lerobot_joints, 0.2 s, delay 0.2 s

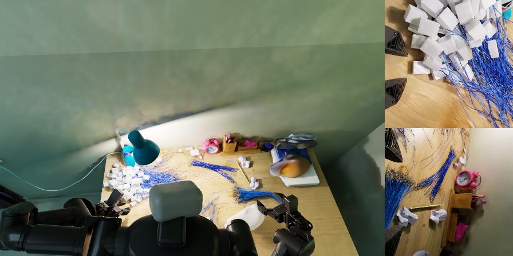R joints 32 -9 -59 -139 -2 44 78, 271 -437 221, 74 34 -58, 40 -92 -2, 92. L joints -3 100 -59 -133 64 10 13, 249 296 51, 39 -32 -86, -64 -77 0, 33. Camera -106 -42 1388, 56 -1 -83, 1 -100 3
{"right_j1.pos": 31.6, "right_j2.pos": -8.6, "right_j3.pos": -58.8, "right_j4.pos": -138.5, "right_j5.pos": -2.4, "right_j6.pos": 43.6, "right_j7.pos": 78.3, "right_grip.pos": 100, "left_j1.pos": -3.4, "left_j2.pos": 100.1, "left_j3.pos": -58.6, "left_j4.pos": -133.1, "left_j5.pos": 64.1, "left_j6.pos": 10.5, "left_j7.pos": 12.9, "left_grip.pos": 36}

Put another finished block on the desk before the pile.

{"right_j1.pos": 31.6, "right_j2.pos": -8.6, "right_j3.pos": -58.8, "right_j4.pos": -138.5, "right_j5.pos": -2.4, "right_j6.pos": 43.6, "right_j7.pos": 78.3, "right_grip.pos": 100, "left_j1.pos": -3.4, "left_j2.pos": 99.9, "left_j3.pos": -58.9, "left_j4.pos": -133.1, "left_j5.pos": 64.4, "left_j6.pos": 9.8, "left_j7.pos": 13.2, "left_grip.pos": 37}
